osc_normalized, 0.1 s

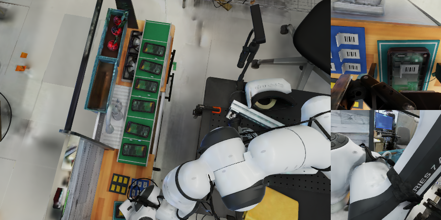R 566 382 19, 22 2 -98, -13 99 -1, 87. Camera 455 201 1291, 5 -24 -97, -98 -19 0

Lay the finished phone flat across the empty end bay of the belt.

[0.000, 0.000, 0.000, 0.000, 0.000, 0.000, -0.93]
